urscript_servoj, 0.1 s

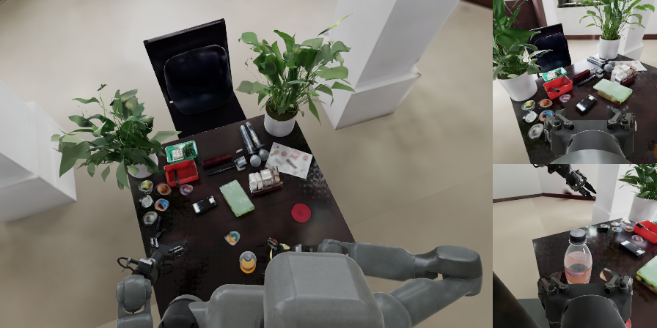R joints -2 26 -81 125 39 -6 -11, 222 39 163, 1 82 -57, 100 -1 1, 89. L joints 117 -70 -73 -136 -23 33 33, 289 341 239, 78 -20 -60, -26 -97 -1, 89. Camera 27 60 1423, 43 2 -90, 3 -100 -1
servoj([-0.0360, 0.4556, -1.4220, 2.1756, 0.6858, -0.1066, -0.1905]) # right
rq_move(0) # right
servoj([2.0459, -1.2185, -1.2759, -2.3657, -0.3929, 0.5744, 0.5708]) # left
rq_move(0) # left

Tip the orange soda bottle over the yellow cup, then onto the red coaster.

servoj([-0.0797, 0.5732, -1.4238, 2.1257, 0.6891, -0.1290, -0.1237]) # right
